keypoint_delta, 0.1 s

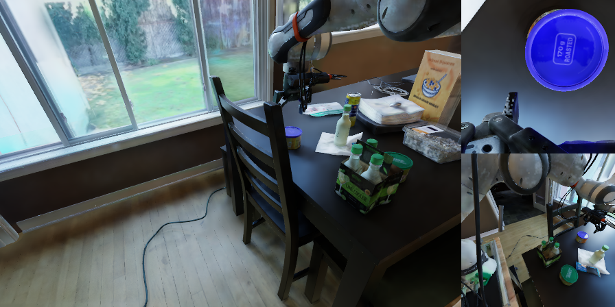R 208 374 828, -4 100 0, -97 -4 -25, 88. Camera 494, -4 54 84, 100 8 0

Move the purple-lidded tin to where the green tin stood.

R488520507511495500511505500
